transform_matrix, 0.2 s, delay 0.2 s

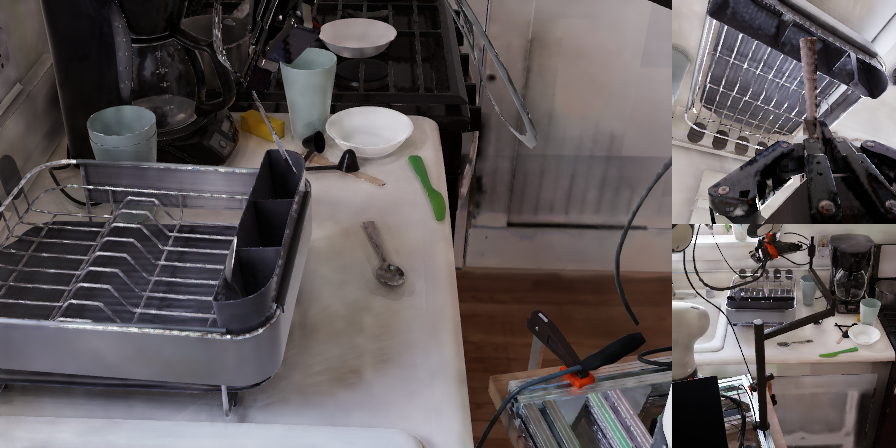R 380 331 306, -5 41 -91, -99 -17 -2, 8. Camera -437 420 669, 82 -17 -55, -20 -98 0
matrix: 0.165 -0.985 -0.048 0.380 -0.896 -0.170 0.410 0.331 -0.412 -0.025 -0.911 0.306; gripper: 0.008

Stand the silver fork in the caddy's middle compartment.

matrix: -0.038 -0.999 -0.022 0.368 -0.797 0.017 0.604 0.337 -0.603 0.041 -0.797 0.295; gripper: 0.000
